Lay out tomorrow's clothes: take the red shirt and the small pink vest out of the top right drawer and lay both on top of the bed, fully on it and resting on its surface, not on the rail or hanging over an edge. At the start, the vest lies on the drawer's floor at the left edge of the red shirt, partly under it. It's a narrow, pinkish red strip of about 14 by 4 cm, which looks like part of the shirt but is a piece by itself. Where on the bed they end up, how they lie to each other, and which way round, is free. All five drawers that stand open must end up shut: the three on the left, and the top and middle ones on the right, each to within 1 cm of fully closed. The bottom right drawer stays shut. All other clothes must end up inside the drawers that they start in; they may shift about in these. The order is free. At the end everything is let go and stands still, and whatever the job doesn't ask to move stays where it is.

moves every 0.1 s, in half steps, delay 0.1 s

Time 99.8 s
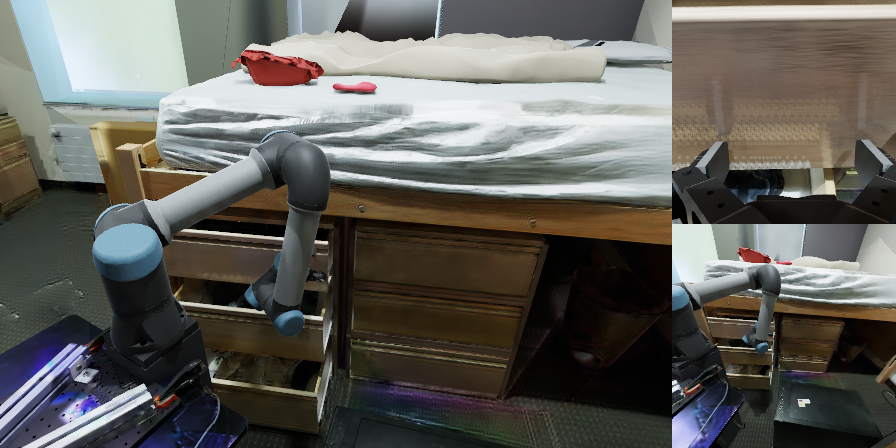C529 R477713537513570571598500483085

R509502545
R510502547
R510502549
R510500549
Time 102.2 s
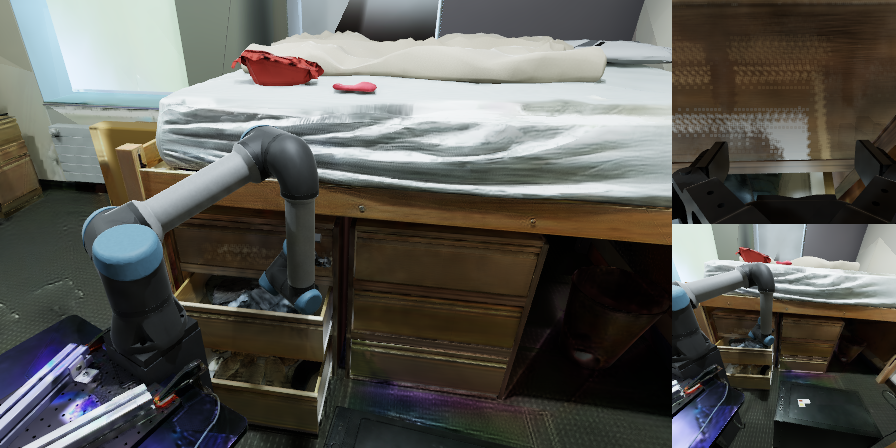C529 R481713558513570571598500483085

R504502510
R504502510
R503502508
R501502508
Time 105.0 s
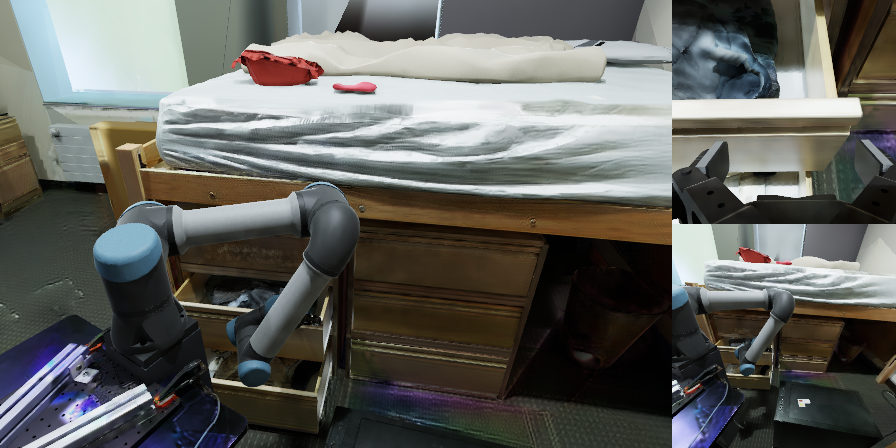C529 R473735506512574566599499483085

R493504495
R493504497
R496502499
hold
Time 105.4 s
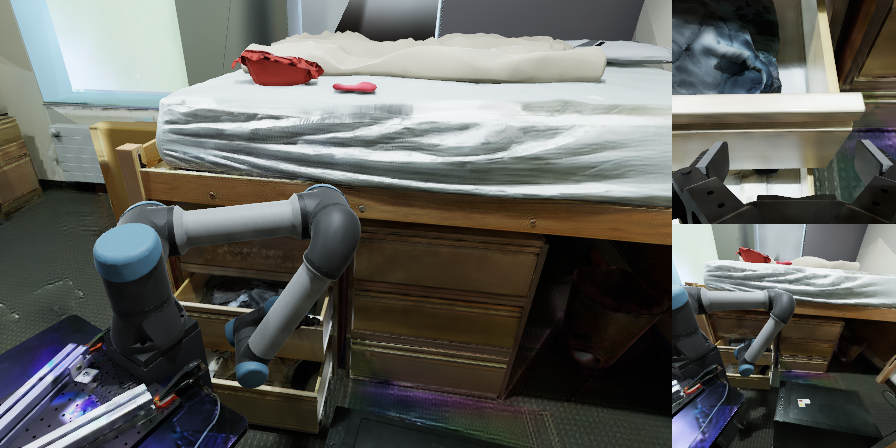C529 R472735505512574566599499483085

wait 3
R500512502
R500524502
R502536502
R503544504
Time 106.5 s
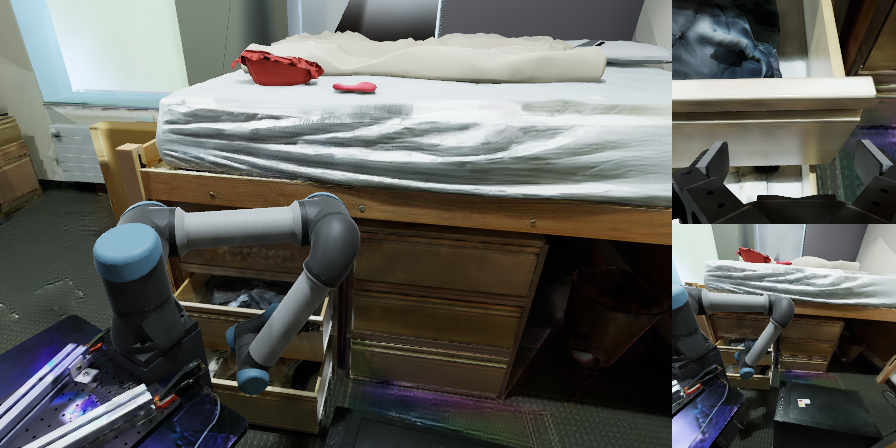C529 R472742505512574566599499483085

R501550504
R501550504
R501552504
R501552504
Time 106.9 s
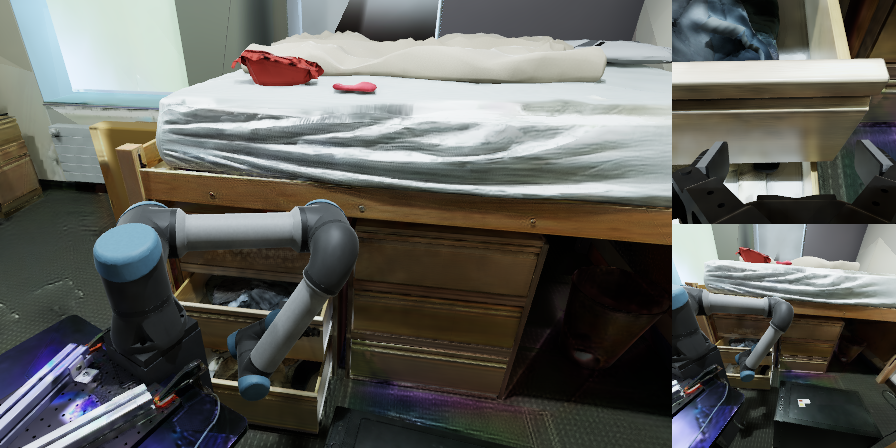C529 R472747506512574566599499483085

R501552504
R501552504
R501552504
R501550504
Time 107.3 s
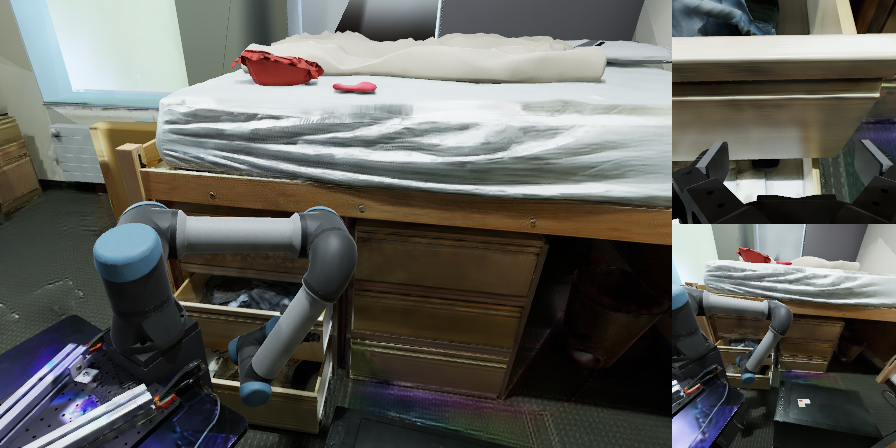C529 R472753506512574566599499483085

R503538516
R504526528
R506516538
R507508543
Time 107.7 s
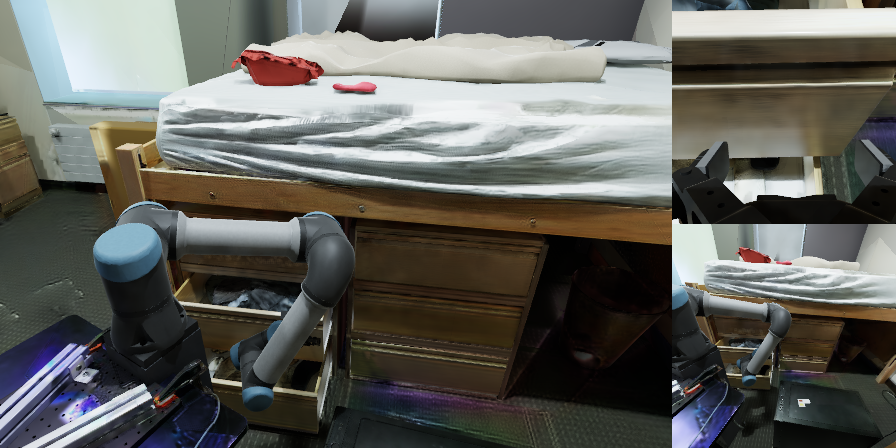C529 R472758507512574566599499483085

R508504547
R510502549
R514500550
R513498544
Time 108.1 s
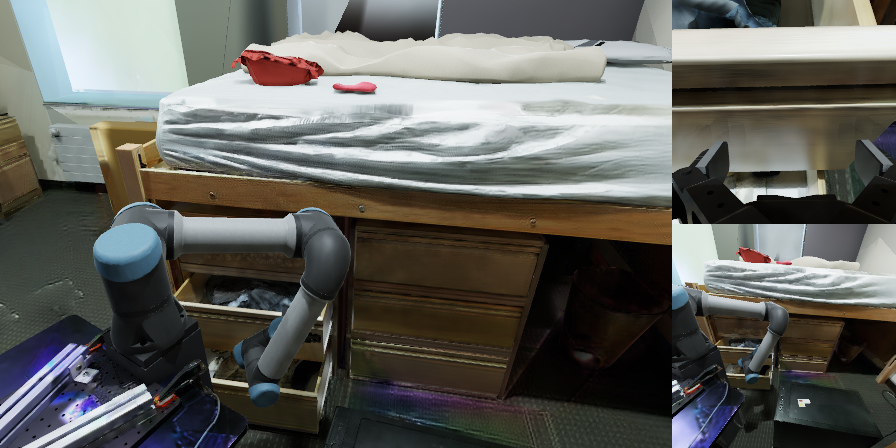C529 R472759512512574566599500483085

R514498546
R516496546
R516496548
R516496552
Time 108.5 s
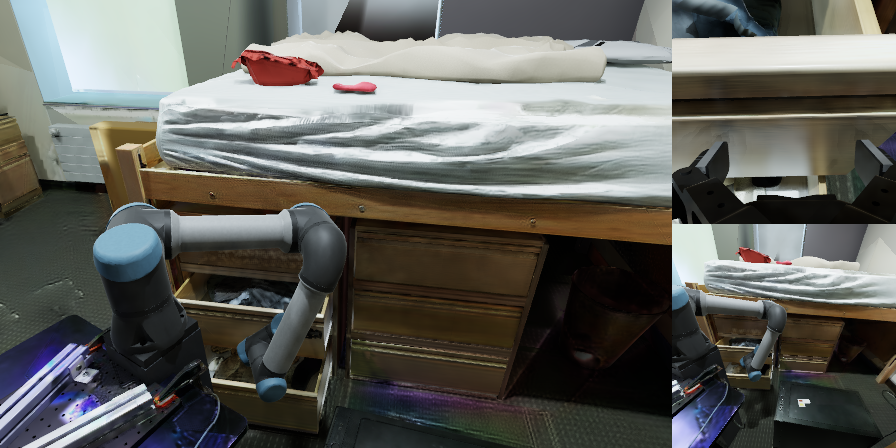C529 R473759517511574566599500483085

R516496552
R515496554
R515496554
R514496546
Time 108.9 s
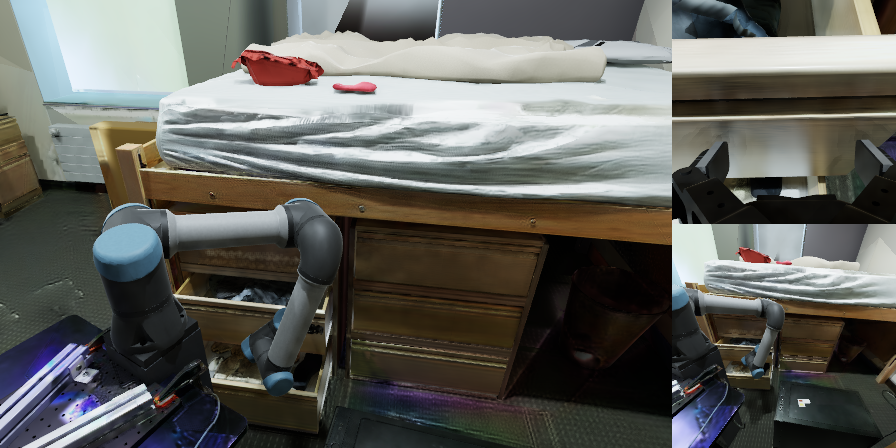C529 R474759523511574566599500483085

R514496546
R514494548
R514494550
R516494552
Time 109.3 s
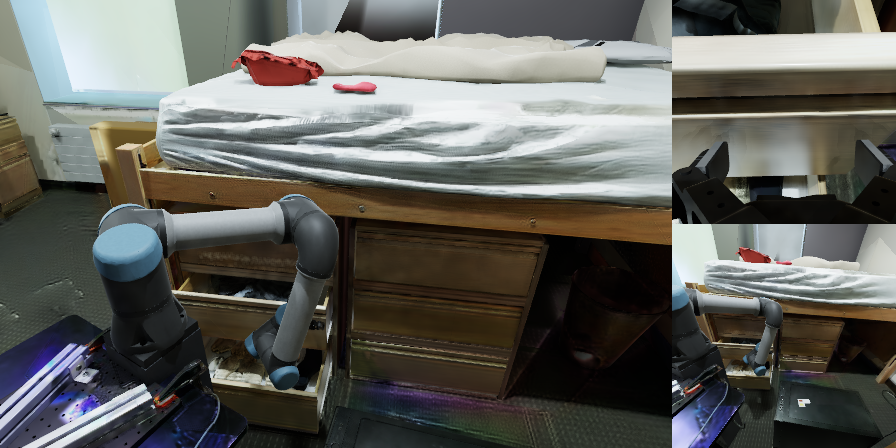C529 R475759528511574566599500483085

R517494554
R517494554
R515494554
R514494546
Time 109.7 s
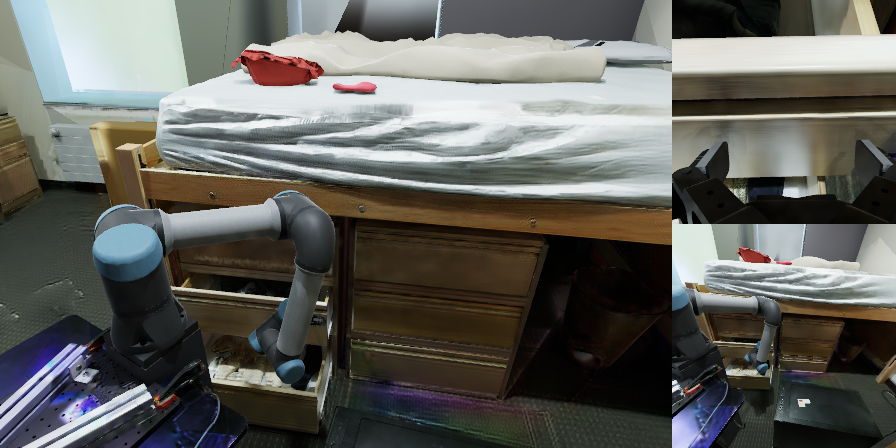C529 R476759534511574566599500483085

R514494546
R514494548
R514494550
R515494554
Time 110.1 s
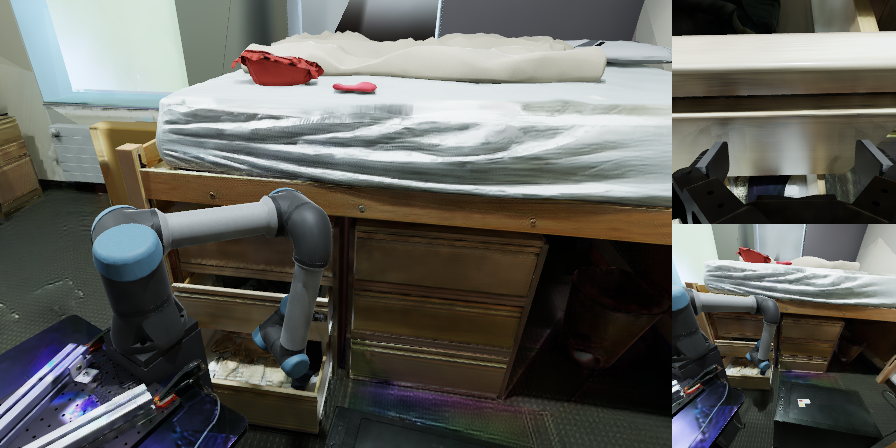C529 R477759539511574566599500483085

R515494554
R515494556
R515494554
R514494548
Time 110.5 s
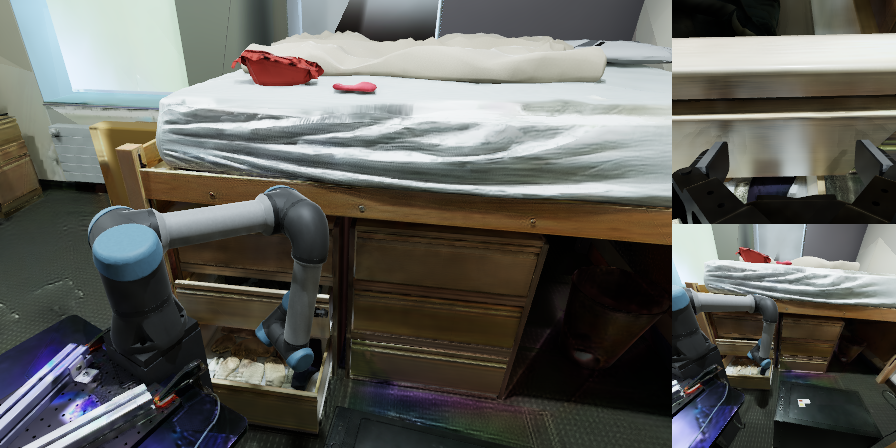C529 R478760544511574566599500483085

R513494544
R513492542
R513492541
R510492539
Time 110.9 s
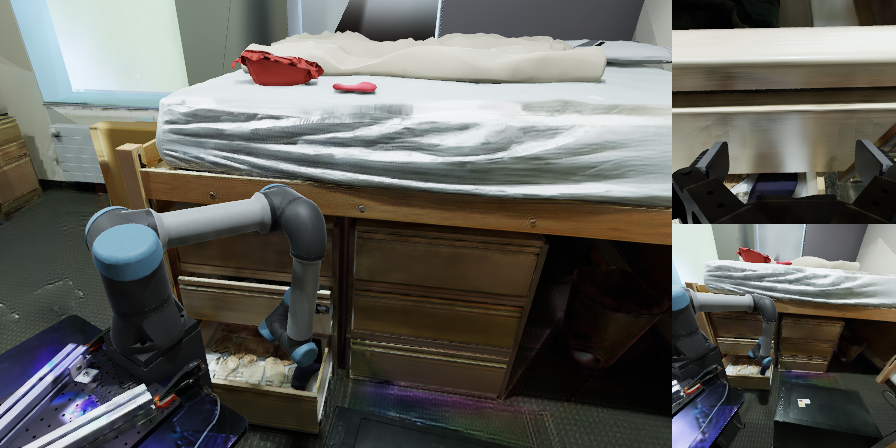C529 R479760549511574566599500483085

R510492537
R509492533
R509494531
R511494529
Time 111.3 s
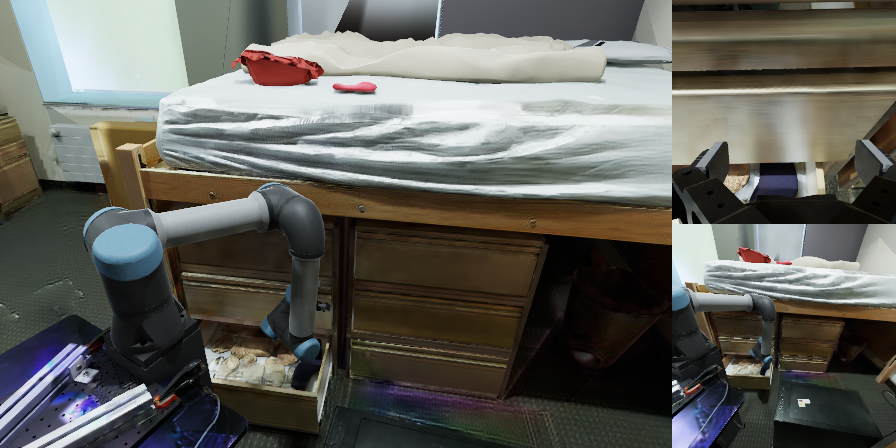C529 R479760553511575566599500483085

R510492527
R510492525
R508492523
R507492521
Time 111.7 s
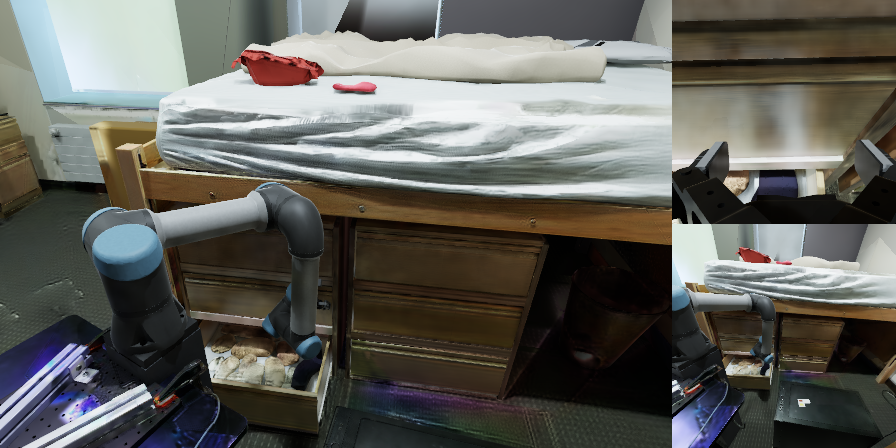C529 R480760555511575566599500483085

R507492519
R507492519
R509492517
R509492517
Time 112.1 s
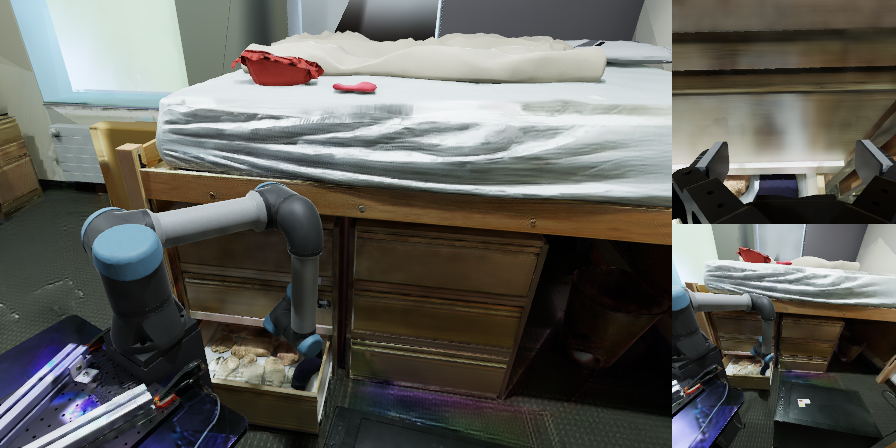C529 R480760557511575566599500483085

R509492517
R509492517
R507492517
R506492515
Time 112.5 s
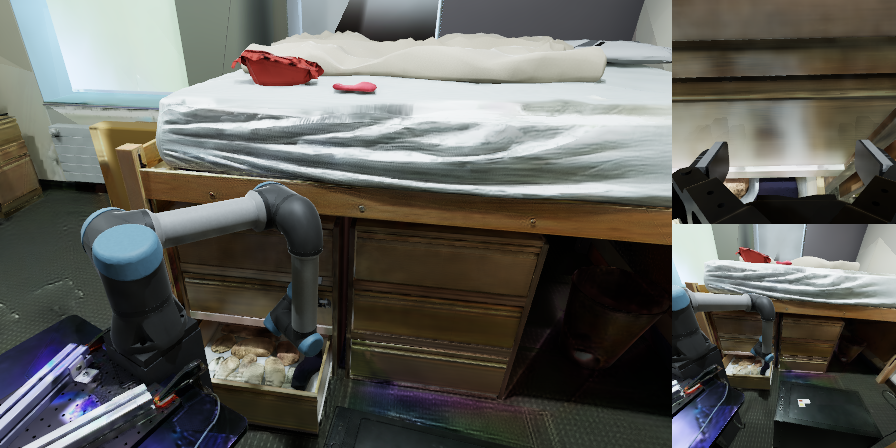C529 R480760558511575566599500483085

R506492515
R506492515
R506492515
R507492517
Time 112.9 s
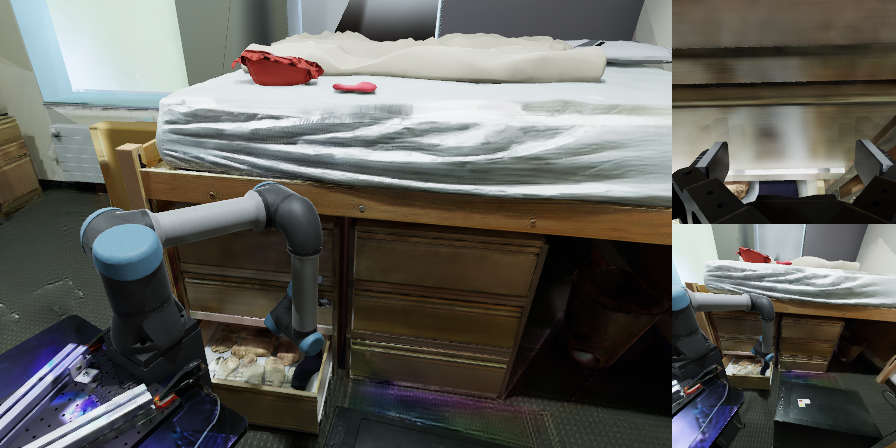C529 R480760559511575566599500483085

R508492515
R508492513
R508492511
R506492509
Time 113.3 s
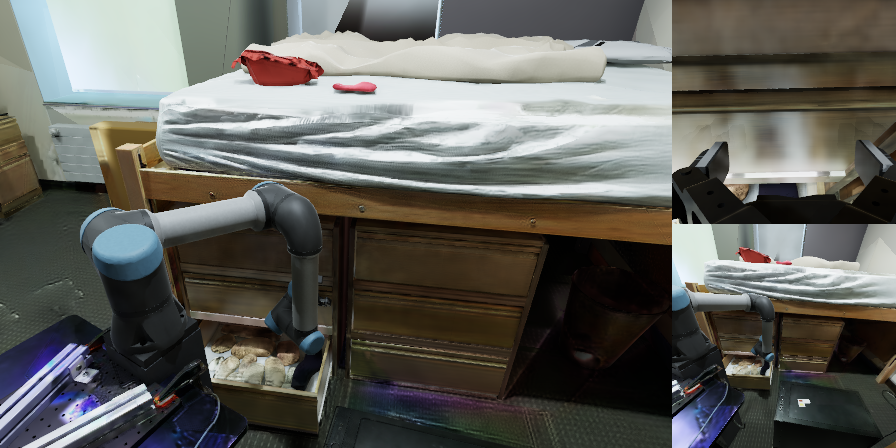C529 R481760560511575566599500483085

R505492507
R505494507
R505494505
R503496504
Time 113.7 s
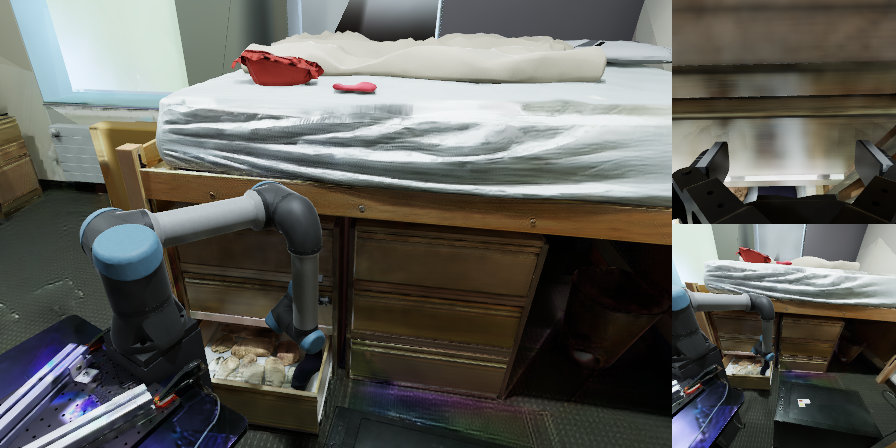C529 R481759560512574566599500483085

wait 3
R506508485498500502500
R521532444492500503500
R538568382485500505500
R548606310477500508500
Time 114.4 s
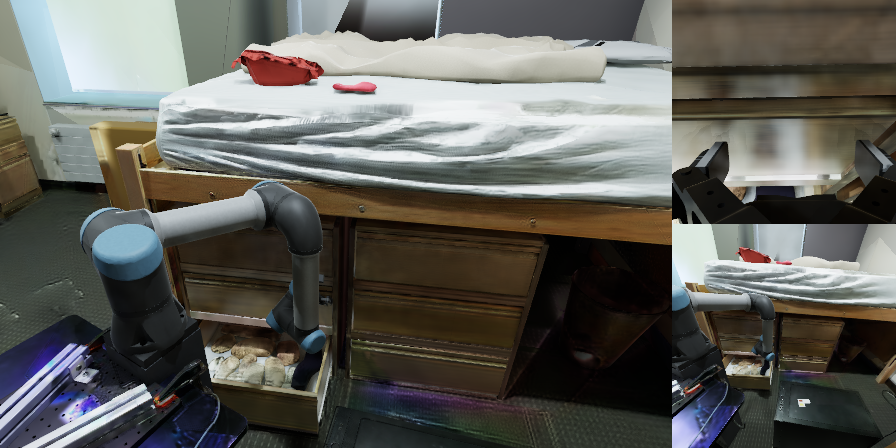C529 R483760559512575565599499483085

R537598326479500507500
R527622277476500512500
R505634240477500518500
R496612284480500515500
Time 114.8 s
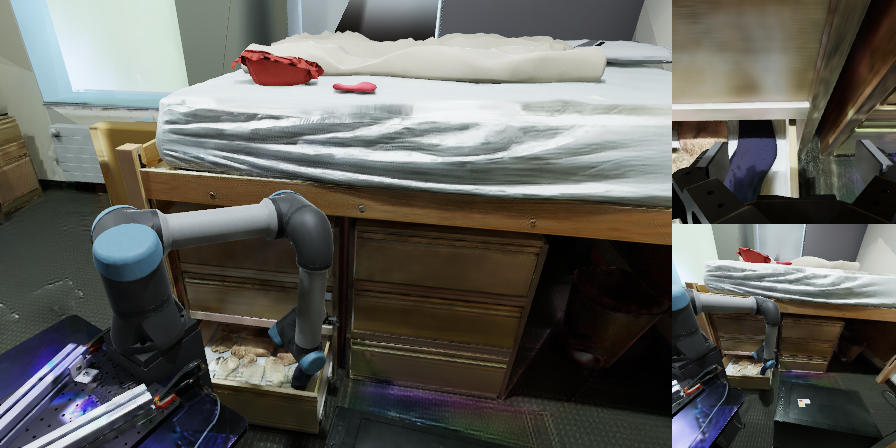C529 R489771538510581558599500483085

R469618256483498521500
R465586321489498518500
R437590299491498522500
R412588293494498525500
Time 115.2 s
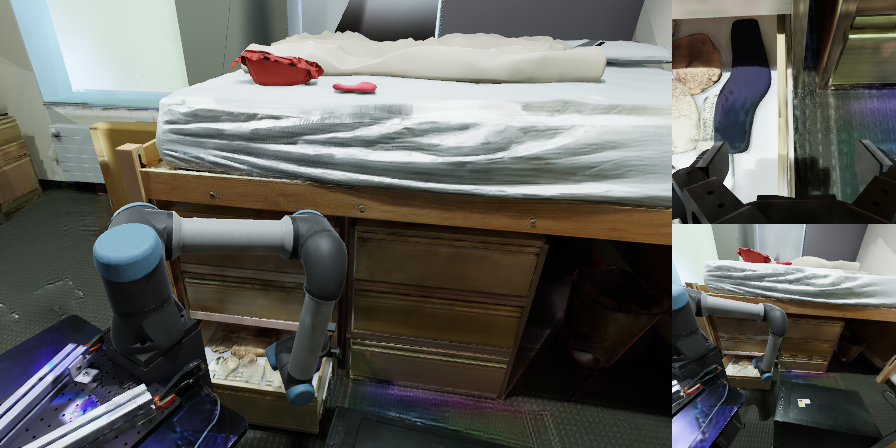C529 R489784511504585552598505483085

R387584291499498529500
R372572312504500528500
R375554350508500525500
R394536396509502521500
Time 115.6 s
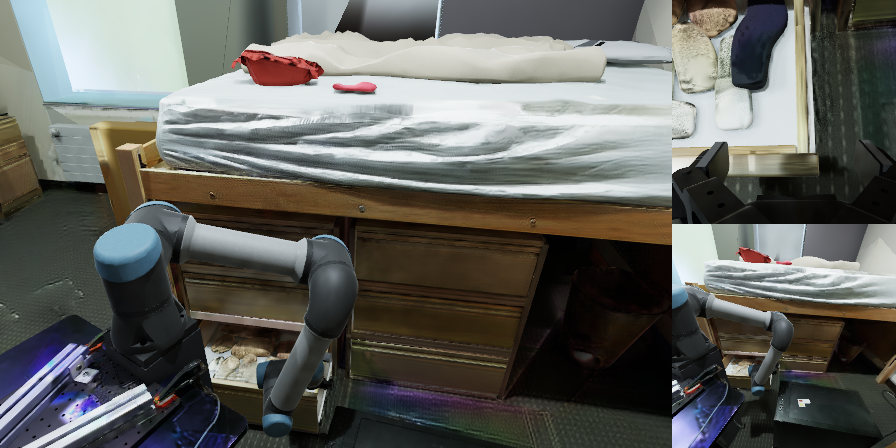C529 R479793487495586550598514484085

R423522435506502515500
R448512466506502509500
R465508483503500506500
R474504492
